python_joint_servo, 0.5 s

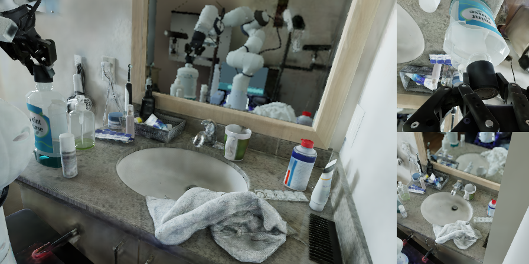R joints 15 -50 36 -158 24 140 9, 293 306 263, 44 17 -88, -37 93 0, 43. Camera -52 -369 400, 81 45 -37, 52 -85 11
arm.servo_j([0.268, -0.879, 0.636, -2.764, 0.416, 2.437, 0.160])
arm.gripper.move(0.043)

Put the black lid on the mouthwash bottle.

arm.servo_j([0.274, -0.876, 0.634, -2.771, 0.410, 2.441, 0.171])
arm.gripper.move(0.070)
